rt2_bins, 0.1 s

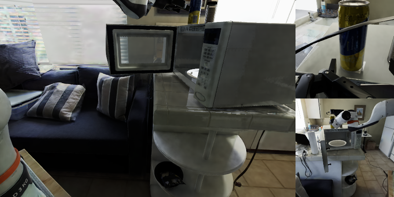R 817 -36 960, 78 -58 -25, -59 -80 0, 86. Camera 22 -376 863, 75 51 -43, 58 -82 3

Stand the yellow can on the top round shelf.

0 135 123 127 128 128 128 0
